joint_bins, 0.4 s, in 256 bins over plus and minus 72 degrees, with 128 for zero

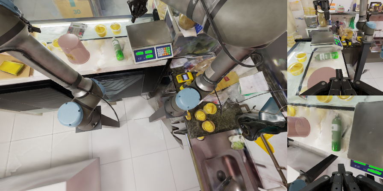R joints -63 -100 -90 -79 115 13, 512 -66 280, -14 39 -91, 22 -89 -41, 0. L joints -37 -112 -80 -139 57 163, 464 452 282, -2 -92 -38, -100 2 1, 0. Camera -116 4 751, 29 -12 -95, -15 -99 8

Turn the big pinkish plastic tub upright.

134 103 147 118 148 120 0 116 91 158 119 150 160 0
